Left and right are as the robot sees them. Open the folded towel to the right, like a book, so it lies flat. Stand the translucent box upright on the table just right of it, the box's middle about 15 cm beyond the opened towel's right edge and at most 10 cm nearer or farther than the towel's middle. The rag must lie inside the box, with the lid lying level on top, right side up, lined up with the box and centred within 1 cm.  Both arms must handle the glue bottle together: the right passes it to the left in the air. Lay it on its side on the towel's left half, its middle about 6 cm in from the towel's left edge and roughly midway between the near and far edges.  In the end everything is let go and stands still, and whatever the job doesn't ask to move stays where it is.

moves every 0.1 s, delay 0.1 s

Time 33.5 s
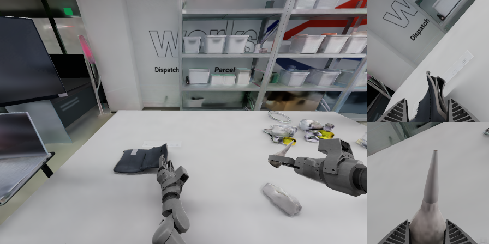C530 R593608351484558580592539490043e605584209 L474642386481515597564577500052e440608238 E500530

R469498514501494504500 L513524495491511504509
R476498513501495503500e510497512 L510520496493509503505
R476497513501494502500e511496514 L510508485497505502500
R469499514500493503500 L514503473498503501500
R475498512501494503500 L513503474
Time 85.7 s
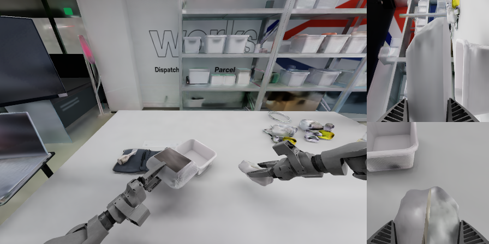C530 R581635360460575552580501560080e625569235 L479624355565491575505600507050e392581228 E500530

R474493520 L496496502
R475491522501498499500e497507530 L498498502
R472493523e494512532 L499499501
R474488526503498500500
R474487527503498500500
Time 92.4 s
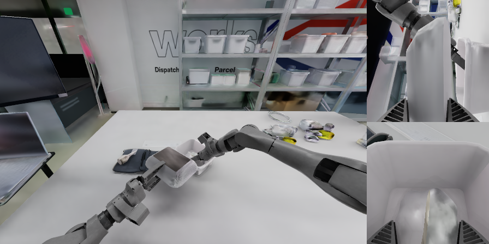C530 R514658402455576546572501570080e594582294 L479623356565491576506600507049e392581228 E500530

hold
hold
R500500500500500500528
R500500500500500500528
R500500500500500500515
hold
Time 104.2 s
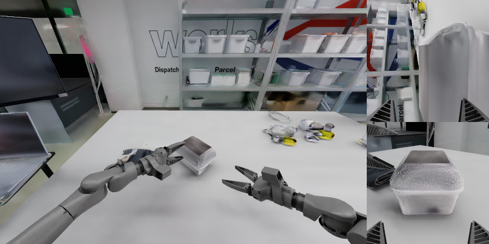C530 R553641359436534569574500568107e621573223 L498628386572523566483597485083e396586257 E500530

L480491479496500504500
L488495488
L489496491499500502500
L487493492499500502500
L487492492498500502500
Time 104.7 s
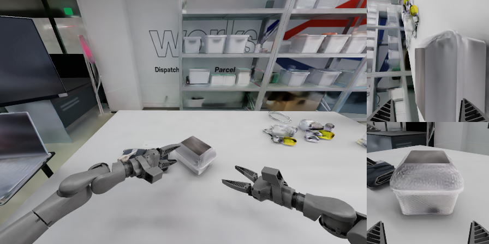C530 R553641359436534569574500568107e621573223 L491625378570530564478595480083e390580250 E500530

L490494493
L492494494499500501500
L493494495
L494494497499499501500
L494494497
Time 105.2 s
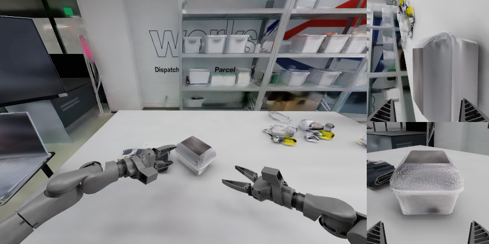C530 R553641359436534569574500568107e621573223 L487624374570534563475594478083e387576247 E500530

L494493498
L494494498499500501500
L495494499
L497494500
L498495501
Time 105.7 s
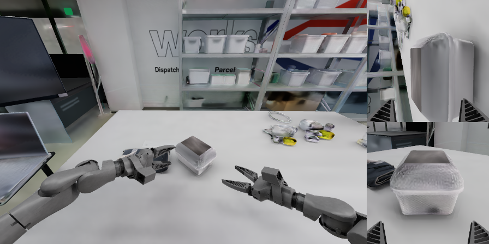C530 R553641359436534569574500568107e621573223 L486624373569536563473593476083e385574246 E500530

L498495502
L498495502
L498495502
L499496501
L500498500
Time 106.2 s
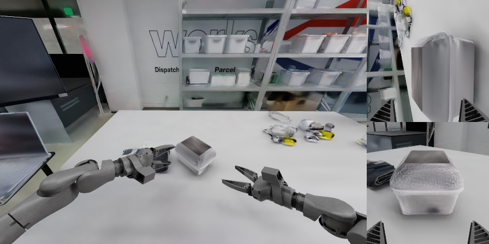C530 R553641359436534569574500568107e621573223 L485623373569536563473593476083e385574246 E500530

L500499500
hold
hold
hold
hold
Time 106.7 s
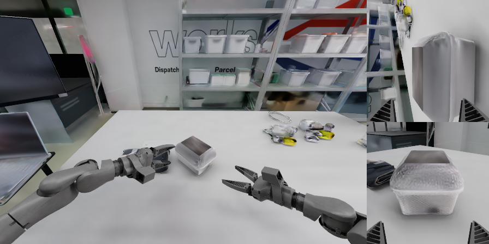C530 R553641359436534569574500568107e621573223 L485622373569536563474593476083e385574246 E500530

hold
hold
hold
hold
hold
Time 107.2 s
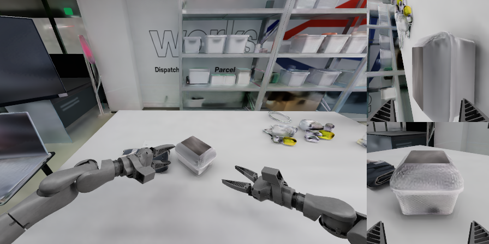C530 R553641359436534569574500568107e621573223 L485622373569536563474593476083e385574246 E500530

hold
hold
hold
hold
hold
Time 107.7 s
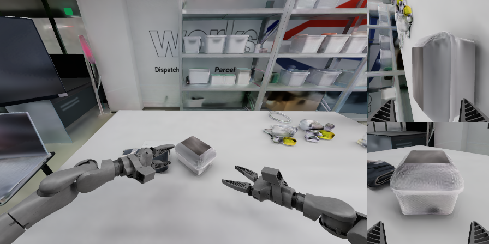C530 R553641359436534569574500568107e621573223 L485622373569536563474593476083e385574246 E500530

done
